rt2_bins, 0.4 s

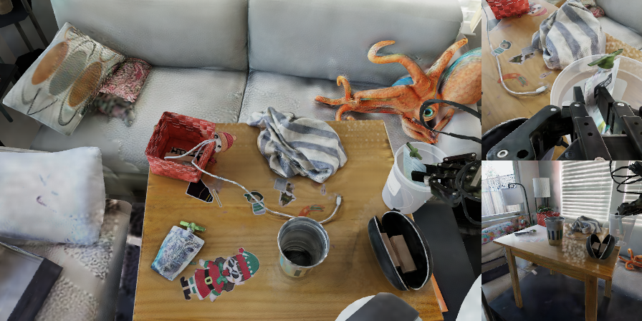R 626 -232 136, 28 81 -52, 92 -39 -10, 21. Camera 143 24 800, 53 13 -84, 25 -97 1

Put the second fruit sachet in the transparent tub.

0 128 128 128 128 128 128 255
